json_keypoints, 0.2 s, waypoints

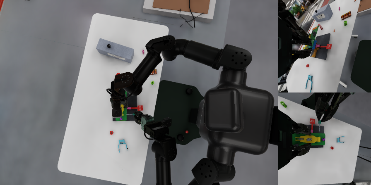R 481 65 127, -7 34 -94, 97 25 2, 37. L 379 92 145, 56 -19 -80, -20 91 -36, 12. Camera 368 57 1193, 2 -11 -99, -98 -22 1
{"right": {"points": [489.5, 24.3, 240.0, 453.3, 57.6, 126.8, 508.8, 71.6, 127.7]}, "left": {"points": [311.0, 114.5, 241.4, 375.4, 106.2, 139.2, 381.8, 77.2, 150.6]}}

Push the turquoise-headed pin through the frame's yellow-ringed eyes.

{"right": {"points": [489.7, 24.2, 240.0, 471.4, 62.1, 127.2, 490.8, 67.0, 127.5]}, "left": {"points": [310.9, 112.5, 230.4, 375.5, 100.5, 129.5, 379.7, 82.2, 136.3]}}
